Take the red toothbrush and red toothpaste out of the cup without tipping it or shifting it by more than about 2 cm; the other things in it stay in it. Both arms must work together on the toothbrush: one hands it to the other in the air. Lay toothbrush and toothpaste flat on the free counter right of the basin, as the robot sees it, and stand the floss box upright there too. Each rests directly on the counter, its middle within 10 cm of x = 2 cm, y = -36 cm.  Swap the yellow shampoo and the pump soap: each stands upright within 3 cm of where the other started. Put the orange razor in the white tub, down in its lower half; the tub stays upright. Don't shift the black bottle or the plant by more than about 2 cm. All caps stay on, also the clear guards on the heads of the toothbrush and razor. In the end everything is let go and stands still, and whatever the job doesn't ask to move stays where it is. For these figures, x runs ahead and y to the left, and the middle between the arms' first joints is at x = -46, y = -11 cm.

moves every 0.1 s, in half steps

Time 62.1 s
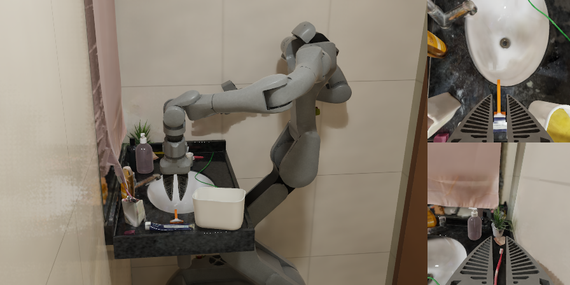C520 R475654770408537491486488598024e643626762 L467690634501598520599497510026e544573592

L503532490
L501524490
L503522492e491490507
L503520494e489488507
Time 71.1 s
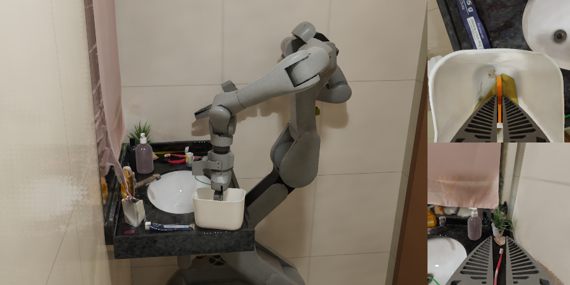C520 R475654770408537491486488598024e643626762 L502700616495600504519497598008e557556587

L504508498500500500515e489494507
L502502496498502500513
L496498502
hold
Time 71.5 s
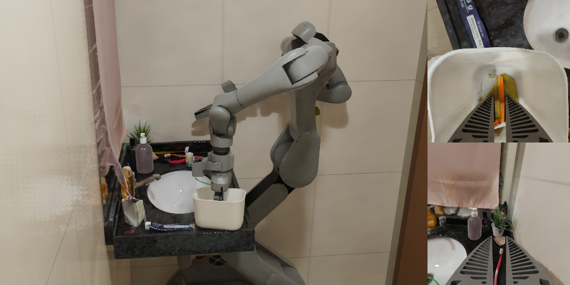C520 R475654770408537491486488598024e643626762 L502701616495600504519497598020e556555588

hold
hold
L502488500
L502474498
L502454500
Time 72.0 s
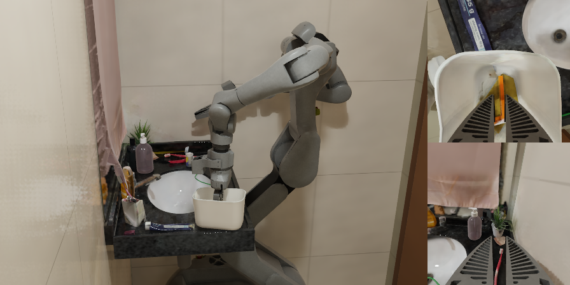C520 R475654770408537491486488598024e643626762 L502697616495600504519497598020e557554588

L502440500
L500434500
L500434500
L500434500
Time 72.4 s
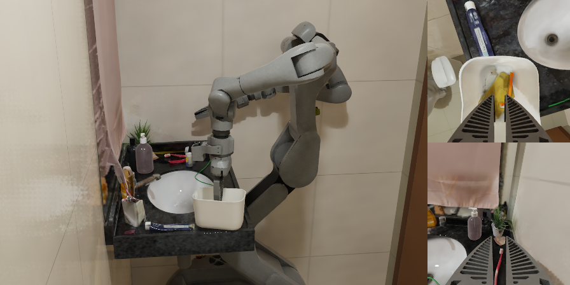C520 R475654770408537491486488598024e643626762 L502685616496600504519497598020e562549587

L500434500
L500434498e517458508
L500436498e515454512
L488440499
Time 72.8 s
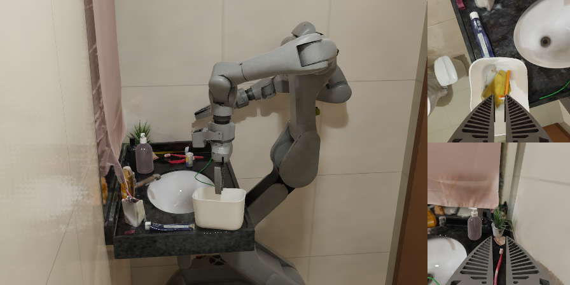C520 R475654770408537491486488598024e643626762 L502673616496600504519496598020e566543588

L492458497
L500480496
L500492496
L502500496
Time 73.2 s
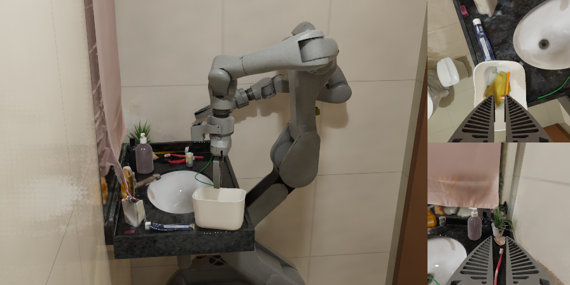C520 R475654770408537491486488598024e643626762 L501669616495600504519497598020e567541588

hold
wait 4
R491504493500500498540 L493498505500498502540
R484508484500502498540 L483498512501498506540
R480506482500502500540 L478496514501498508540
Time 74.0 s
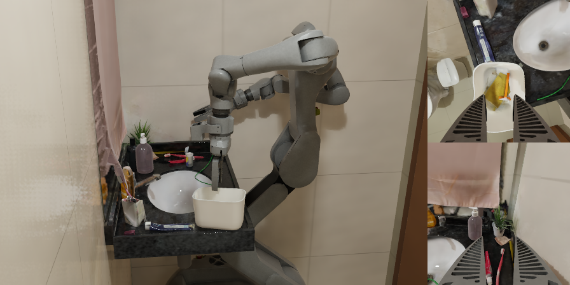C520 R473655768408538492486489598066e641629762 L500669617493600504518497598062e567541588

R481506486500500500533 L474496515501498508535e497490506
R483508488500500500522 L472496517499498508524e493488507
R483508488500500500508 L470494519499498510509
R485508488 L472494519501498508500
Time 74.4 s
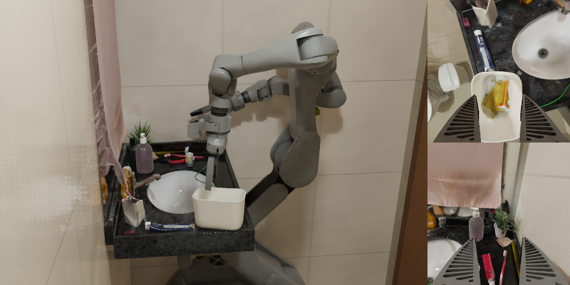C520 R470657766408538491486489598092e638632762 L495668620488599504517498599090e566540589

R485508488498500500500 L472496521501496508500
R483508486 L472496519501496508500
R485508488 L476496518501498508500
R485508488500502498500 L476498518501498508500
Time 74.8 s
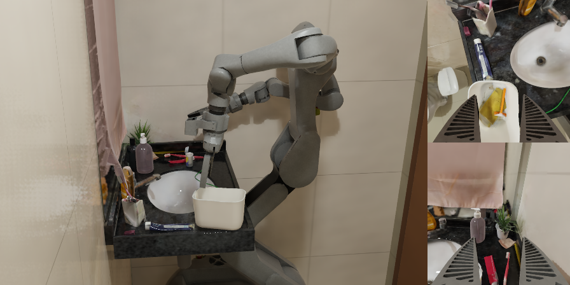C520 R467658763408538491487490599092e635635762 L490667623483598504515498599090e565539589

R485510488 L474498519501498508500
R483508488 L472498519499498508500
R483508488 L472498519499498510500
R485508488 L474500519501498510500
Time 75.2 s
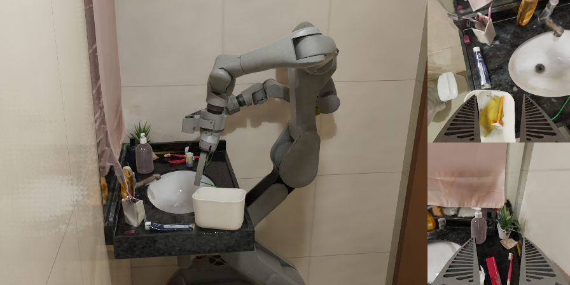C520 R464660761408539492487490599092e631638761 L485667626477597504513499599090e564539590

R485508488498500500500 L474500519501498508500
R485508488 L474498517501498508500
R485508486 L474500517499498508500
R485508486 L474500517499498510500
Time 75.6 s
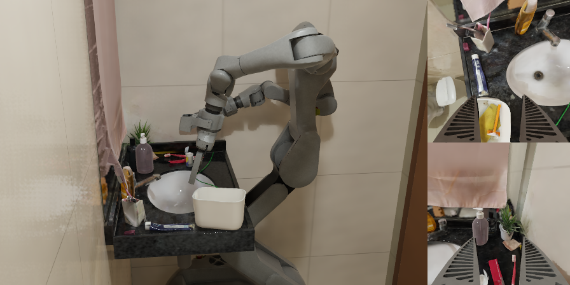C520 R462661758408539491487491599092e628640760 L480667629472596504511499599090e563540590

R485508488500502498500 L474502517499498510500
R485508488 L472500517501496508500
R483506488 L472500517501496508500
R483508488 L474502517501498508500
